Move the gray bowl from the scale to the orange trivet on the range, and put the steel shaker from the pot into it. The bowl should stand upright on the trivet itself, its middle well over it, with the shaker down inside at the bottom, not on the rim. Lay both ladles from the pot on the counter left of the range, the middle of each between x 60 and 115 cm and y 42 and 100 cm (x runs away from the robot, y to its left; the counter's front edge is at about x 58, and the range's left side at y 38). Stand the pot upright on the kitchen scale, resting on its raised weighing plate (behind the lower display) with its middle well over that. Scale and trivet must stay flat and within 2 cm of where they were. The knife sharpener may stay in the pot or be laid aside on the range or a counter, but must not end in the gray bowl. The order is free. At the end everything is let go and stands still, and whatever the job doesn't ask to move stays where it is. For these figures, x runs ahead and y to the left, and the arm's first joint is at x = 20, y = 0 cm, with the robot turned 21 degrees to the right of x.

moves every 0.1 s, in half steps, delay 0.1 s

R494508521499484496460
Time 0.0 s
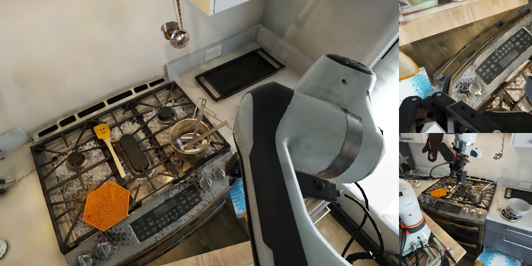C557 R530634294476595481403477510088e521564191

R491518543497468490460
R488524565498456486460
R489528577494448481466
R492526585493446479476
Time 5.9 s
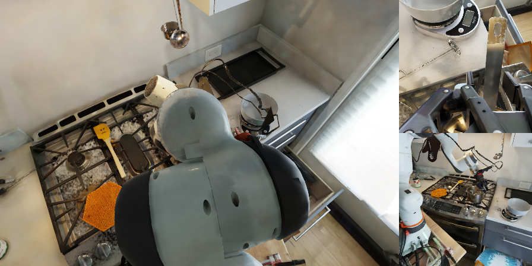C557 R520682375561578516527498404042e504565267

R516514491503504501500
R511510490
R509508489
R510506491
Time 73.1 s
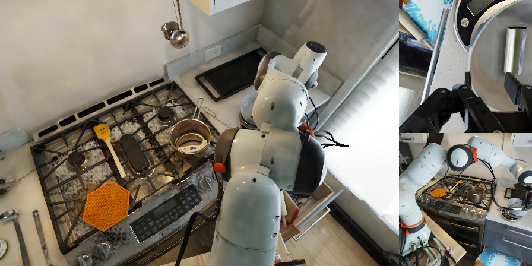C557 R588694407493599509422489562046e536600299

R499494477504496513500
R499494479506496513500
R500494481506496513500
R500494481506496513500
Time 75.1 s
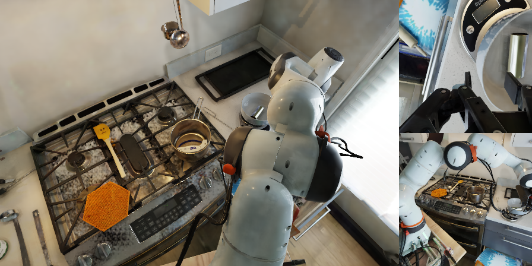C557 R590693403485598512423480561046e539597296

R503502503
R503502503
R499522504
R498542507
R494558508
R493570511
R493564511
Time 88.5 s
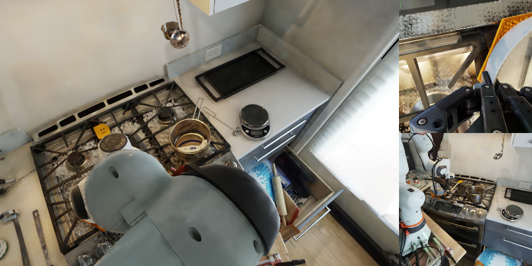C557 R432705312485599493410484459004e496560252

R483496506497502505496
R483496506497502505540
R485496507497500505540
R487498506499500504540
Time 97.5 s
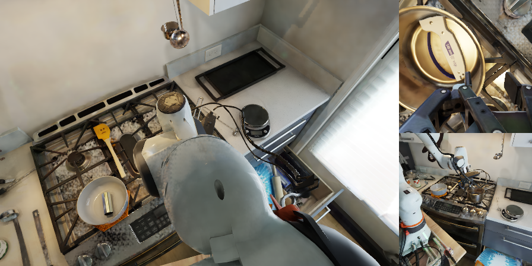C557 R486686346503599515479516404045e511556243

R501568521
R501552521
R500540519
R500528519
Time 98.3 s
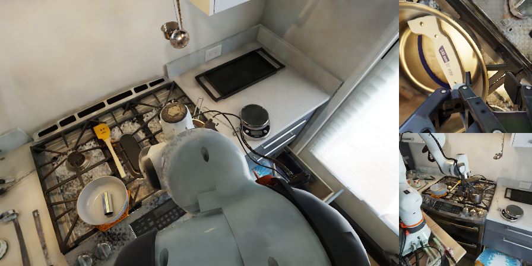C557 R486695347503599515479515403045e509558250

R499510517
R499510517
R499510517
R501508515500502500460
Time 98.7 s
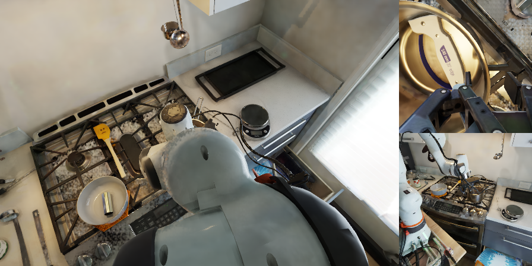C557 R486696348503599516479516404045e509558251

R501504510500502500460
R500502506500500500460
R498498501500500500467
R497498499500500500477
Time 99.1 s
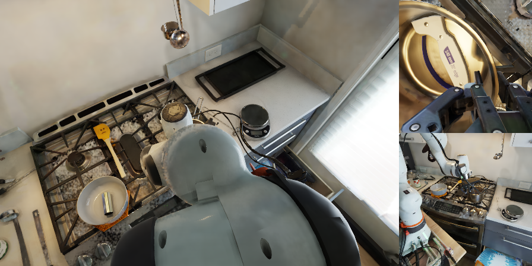C557 R487697349504599516478516404013e508559253

R497498497500500500487
R499498496500500500489
R499498496500498500489
R499498496500498500489
R499498496
R499498496
R499498496
R499498496
R499488496
R499478496
R499458496
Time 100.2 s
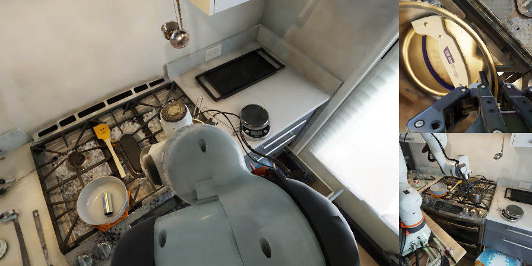C557 R486697349504599516478516404011e508558252

R501440497
R503424497
R503410503
R502418508
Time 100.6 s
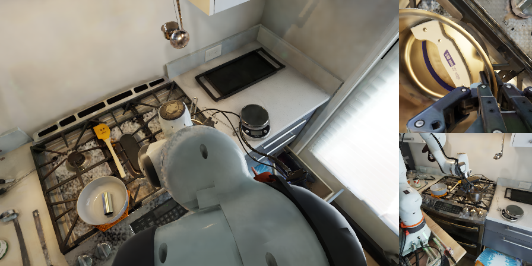C557 R486693348505599514479515403011e509558249

R501434510
R499452509
R499464509
R499470509
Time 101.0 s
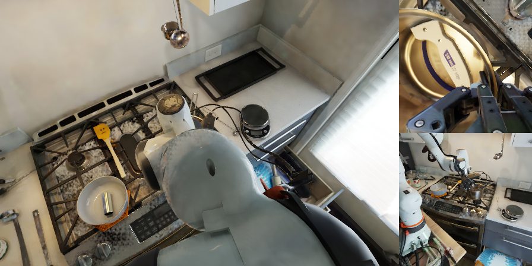C557 R487688348505599515479515403011e510556246

R499470509
R499470509
R500474506
R501484504
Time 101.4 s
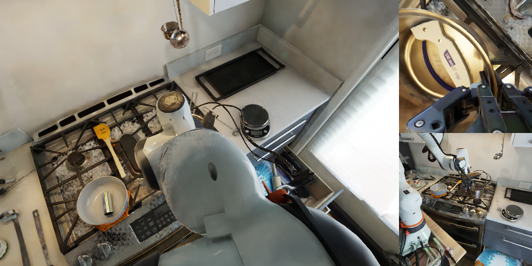C557 R486685349504599515479516403011e510556244

R503494501
hold
R502508499
R500508500
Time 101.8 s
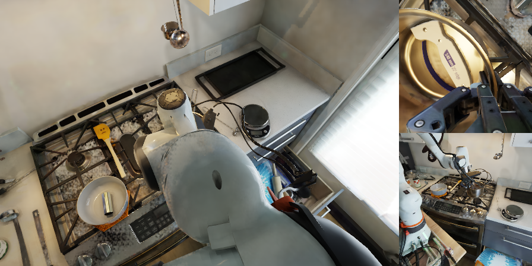C557 R487683349504599516479516404011e511556243

R497508499
R497508499
R497508499
R498506501
R498504501
hold
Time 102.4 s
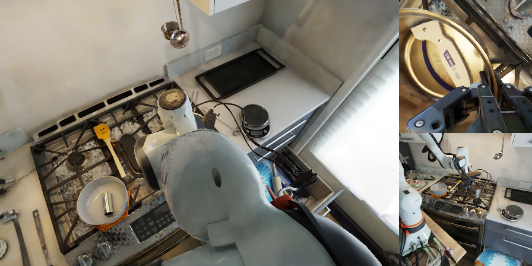C557 R487684349504599515479515403011e511556243

hold
R497498503
R497498503
R523498518
R549498534
R572500548
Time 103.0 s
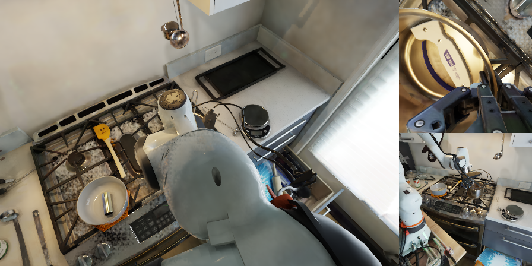C557 R488684349504599515479515403011e511556244

R566500546
R569502551
R570502553
R576502559
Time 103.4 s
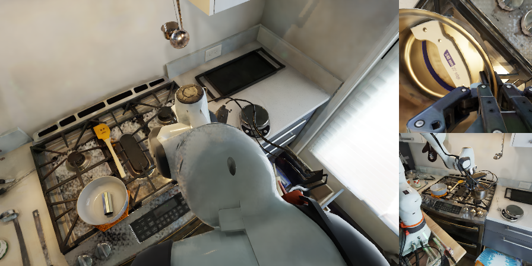C557 R501684355503599515479516404011e512557247

R561502552
R565502552
R568502554
R577502557
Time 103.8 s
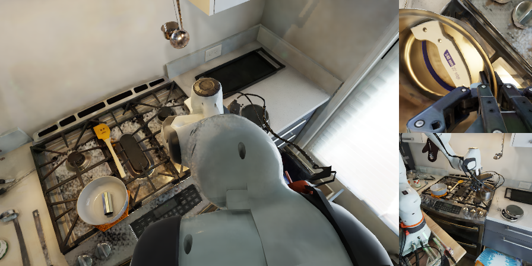C557 R509684361503599516479516404011e513558251

R564502548
R569504551
R571504550
R579504554
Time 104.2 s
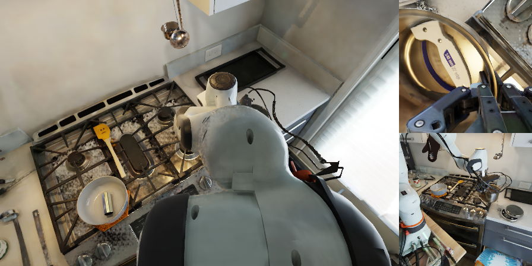C557 R519684367503598517479517404011e514559256

R566504546
R568504547
R571504548
R576504553
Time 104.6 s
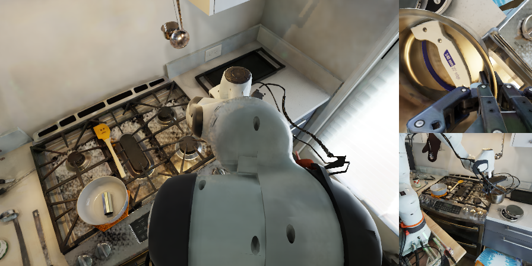C557 R530684373504598517479518404011e515561261

R565504544
R568504547
R571506548
R579506554
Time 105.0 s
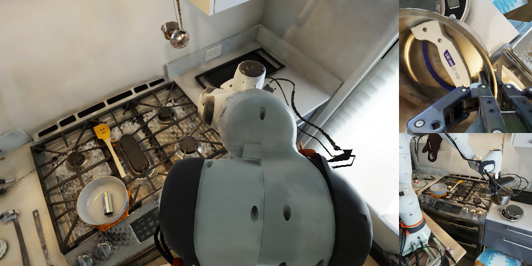C557 R540684379504598517479518404011e517564266

R566506546
R570508547
R573508550
R579508554
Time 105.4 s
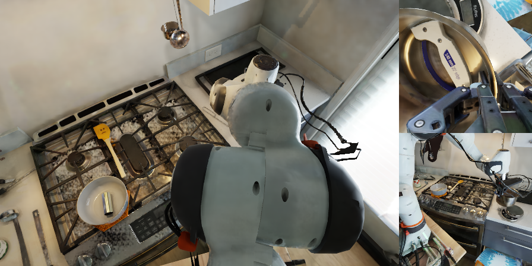C557 R550684385504598517479518404011e519567272

R566508546
R563516545
R560524541
R542524532
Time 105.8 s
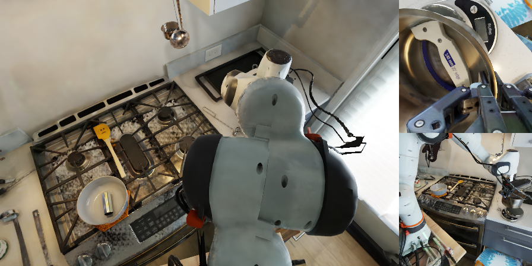C557 R560684391505598517479518404011e522571277

R537534528
R529542524
R524544522
R518536517
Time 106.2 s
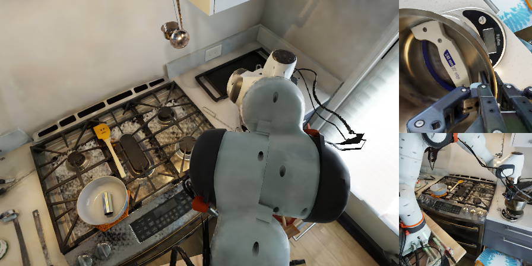C557 R565688394505598517480517404011e524575282

R513536513
R508532512
R505530509
R505530509
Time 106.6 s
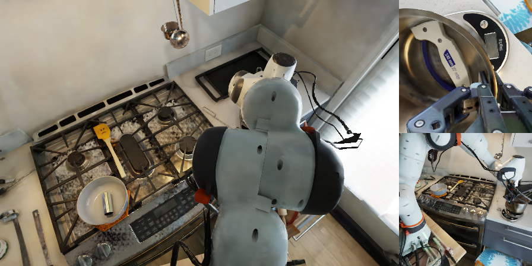C557 R566692395505599515480516403011e525577284

R506530511
R508530510
R508530510
R508524510
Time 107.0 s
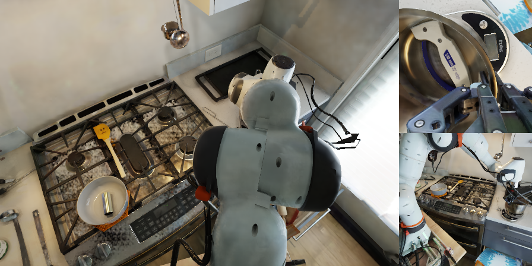C557 R566695395505599515480515403011e525578285

R506518511
R504512511
R503510510
R503510510501502504535
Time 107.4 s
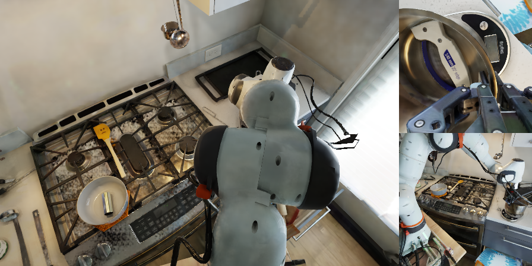C557 R567696395505599515480516403011e525579286

R504510507501502504535
R504510507501502502534
R502518499499502503525
R498524492496500501515
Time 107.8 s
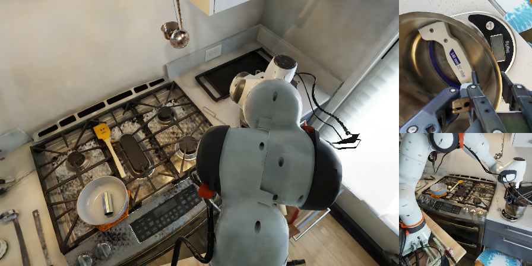C557 R568693398504598517479518404039e526579286

R494526489494500502506
R497522490
R498512492
R499502496
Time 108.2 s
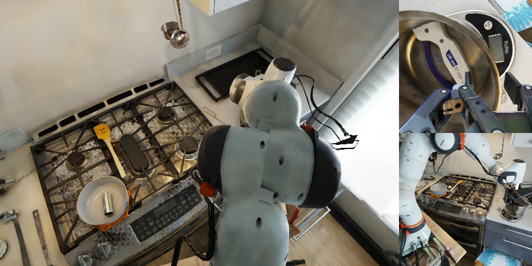C557 R567697396503599515479516404045e526580287

R499496498
R499494498
R499496498
R499496496
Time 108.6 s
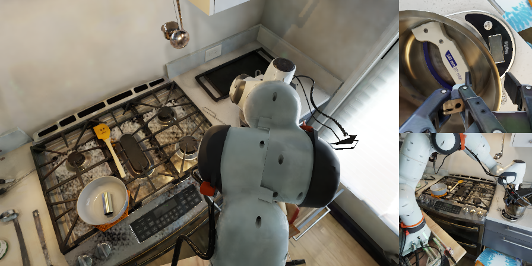C557 R567697397503599516479516404045e526581287

R500498494
R500498494
R500498494
R501498496
R501498496
R501496497
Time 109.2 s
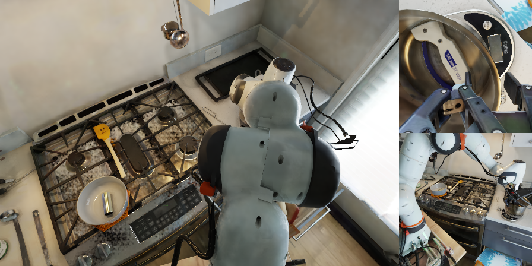C557 R567697396503599515479515404045e526581287

R501496497
R499496498
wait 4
R500476494
R499452490
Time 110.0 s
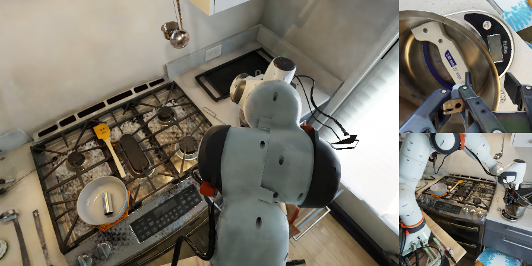C557 R567696396503599515479515404045e526580286

R498424486
R496406482
R495400478501500497540
R494400477499500496540
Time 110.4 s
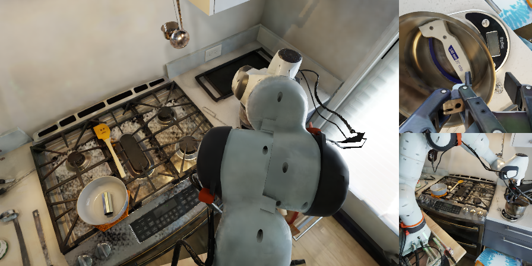C557 R567682395501599516478516404052e526575281

R496410474499500496540
R496418474499500496531
R497448478498502494522
R499476484498502494513
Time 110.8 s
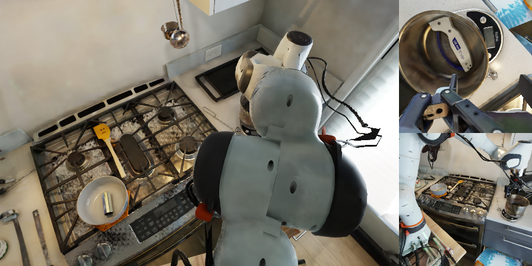C557 R566669393501599517479516404087e525570276

R500500487498502494500
R501512489496502495500
R501512491496502495500
R503510495498502494500
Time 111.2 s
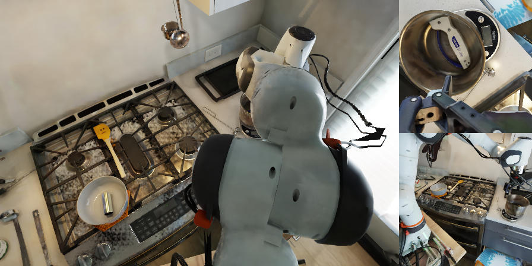C557 R566669392501599516479516403089e525569275

R501506497
hold
hold
R503500503
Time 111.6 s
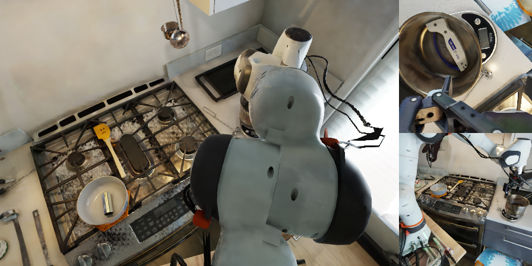C557 R566670391503599514479515403089e524569275

R503500503
hold
hold
hold
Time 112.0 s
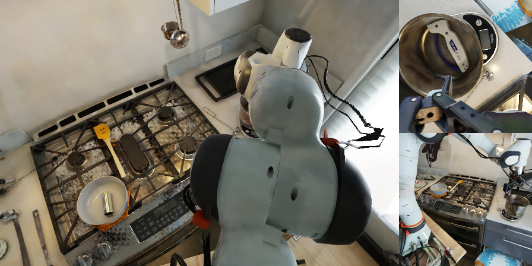C557 R566670392504599515479516404089e524569275

hold
hold
hold
hold
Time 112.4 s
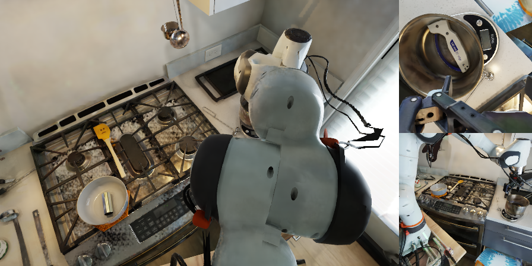C557 R566670392504599516479516404089e524569275

hold
hold
hold
hold
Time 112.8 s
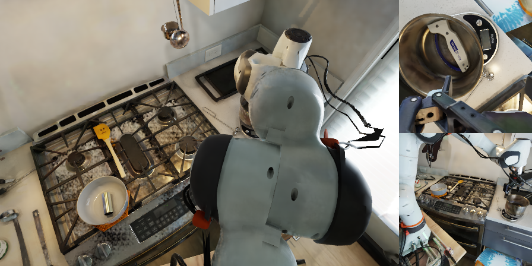C557 R566670392504599516479516404089e524569274

hold
hold
hold
hold
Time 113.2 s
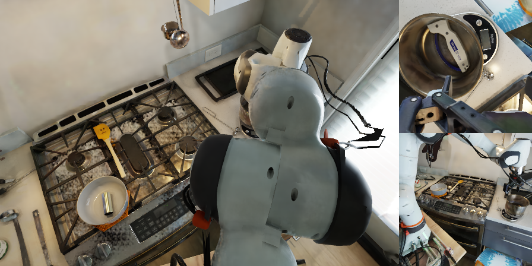C557 R566670392504599516479516404089e524569274

done
